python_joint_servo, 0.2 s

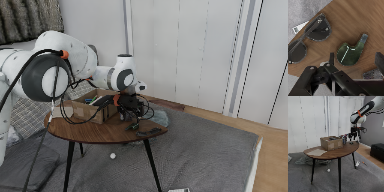R joints -7 26 5 -98 -4 127 -4, 686 -37 57, 10 -2 -100, -8 100 -2, 71. Camera -92 -462 584, 83 38 -40, 41 -91 -1
arm.servo_j([-0.127, 0.446, 0.085, -1.704, -0.066, 2.218, -0.072])
arm.gripper.move(0.071)

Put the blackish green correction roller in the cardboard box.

arm.servo_j([-0.128, 0.502, 0.088, -1.649, -0.053, 2.223, -0.068])
